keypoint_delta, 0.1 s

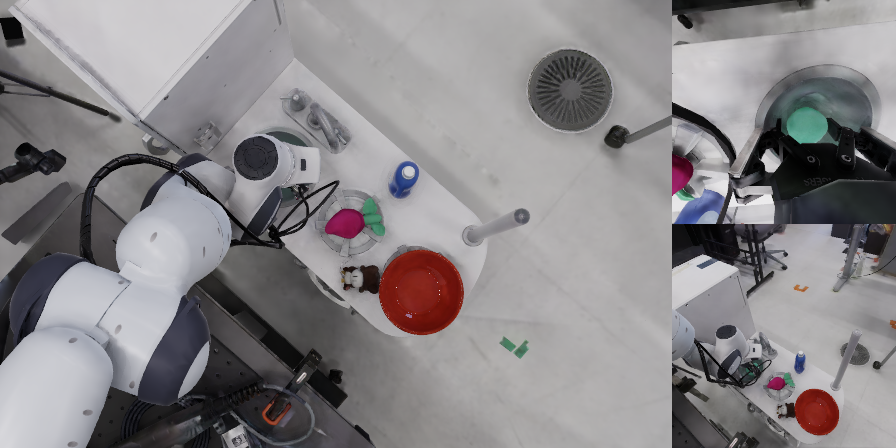R -106 1319 196, 5 100 9, -69 -3 72, 77. Camera 1289, 0 100 7, 100 0 0

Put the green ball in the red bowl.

R500499503496500505502499498
